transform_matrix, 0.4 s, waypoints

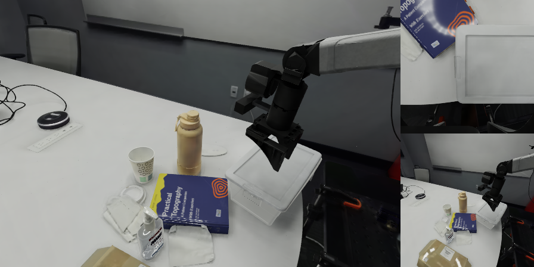R 335 -82 255, 7 -2 -100, -31 -95 0, 61. Camera 374 389 619, 30 -76 -57, -92 -40 4
matrix: 0.949 -0.306 0.072 0.335 -0.305 -0.952 -0.019 -0.082 0.074 -0.004 -0.997 0.255; gripper: 0.061

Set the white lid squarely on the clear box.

matrix: 0.949 -0.306 0.074 0.334 -0.305 -0.952 -0.022 -0.083 0.078 -0.002 -0.997 0.256; gripper: 0.060
